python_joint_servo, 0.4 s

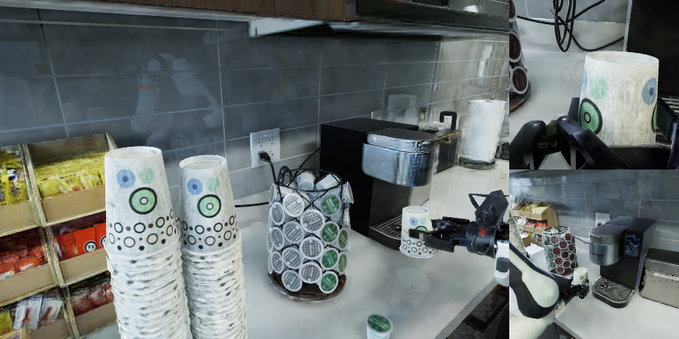R joints -13 6 -29 -150 122 111 22, 505 -222 107, 97 17 -18, 18 -98 0, 72. Camera 147 495 514, 80 -51 -32, -54 -84 -4
arm.servo_j([-0.234, 0.104, -0.510, -2.623, 2.131, 1.932, 0.380])
arm.gripper.move(0.072)

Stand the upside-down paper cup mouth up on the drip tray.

arm.servo_j([-0.227, 0.112, -0.511, -2.616, 2.134, 1.932, 0.379])
